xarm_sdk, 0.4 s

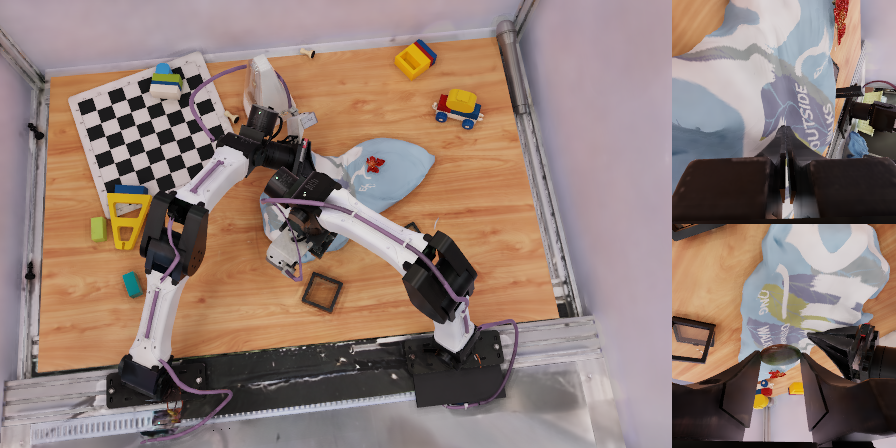R 287 -67 121, 8 2 -100, 65 75 7, 42. L 388 -67 45, -12 -84 -53, -42 -44 79, 0. Camera -99 -48 1274, 30 -3 -95, -11 -99 0
right.set_servo_cartesian([286.7, -67.3, 121.3, 175.8, 2.6, 138.9])
right.set_gripper_position(417)
left.set_servo_cartesian([387.7, -67.1, 44.9, 124.0, -17.2, -19.6])
left.set_gripper_position(0)

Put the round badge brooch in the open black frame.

right.set_servo_cartesian([269.8, -154.1, 117.2, 178.6, 2.5, 94.1])
right.set_gripper_position(300)
left.set_servo_cartesian([387.4, -61.4, 30.4, 127.2, -17.0, -19.9])
